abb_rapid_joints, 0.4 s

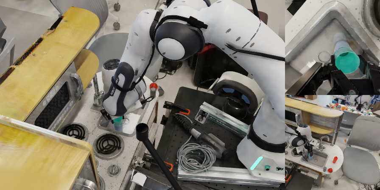R joints 3 57 -9 -108 15 166 24, 580 -87 19, 2 -5 -100, 65 76 -2, 49. Camera 174 659 1043, 25 -65 -72, -93 -36 0
MoveAbsJ [3.1,57.0,-9.2,-108.1,14.9,165.7,24.3], vmax, fine, tool0;
g_MoveTo 49.1;

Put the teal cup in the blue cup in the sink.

MoveAbsJ [2.9,57.5,-9.1,-107.6,14.9,165.7,24.3], vmax, fine, tool0;
g_MoveTo 15.3;
